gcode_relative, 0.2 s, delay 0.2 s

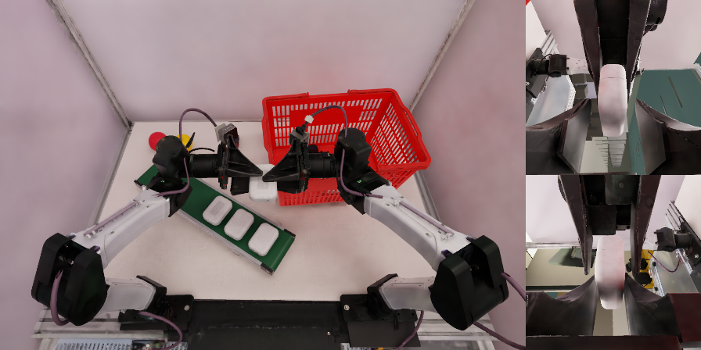R 211 -9 339, 0 100 -2, 2 -2 -100, 27. L 223 14 340, 3 -100 2, -1 2 100, 53. Camera -140 -8 872, 56 2 -83, 0 -100 -2

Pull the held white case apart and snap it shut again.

T1 G91 G1 X0.9 Y-1.0 Z-1.9 A-3.3 B0.4 C0.1 S0.0
T2 G91 G1 X-2.2 Y4.4 Z2.1 A0.9 B-1.4 C1.7 S86.6
